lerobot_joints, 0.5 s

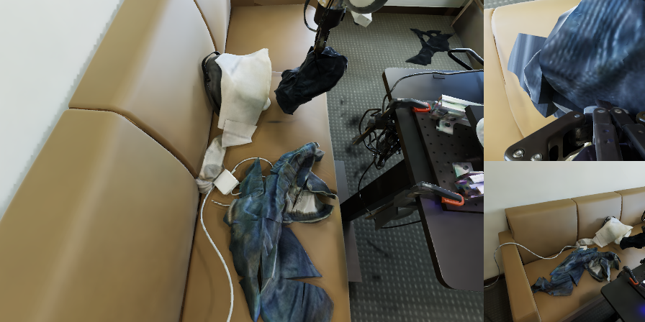R joints -51 38 6 -127 -15 164 -24, 383 -364 272, -1 0 -100, 16 99 0, 0. Camera 568 312 789, 5 -44 -89, -100 -9 -1
{"j1.pos": -50.9, "j2.pos": 37.9, "j3.pos": 5.9, "j4.pos": -126.7, "j5.pos": -15.1, "j6.pos": 164.2, "j7.pos": -24.5, "grip.pos": 0}

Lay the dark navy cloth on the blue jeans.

{"j1.pos": -51.0, "j2.pos": 38.6, "j3.pos": 6.0, "j4.pos": -125.9, "j5.pos": -15.3, "j6.pos": 164.2, "j7.pos": -24.3, "grip.pos": 0}
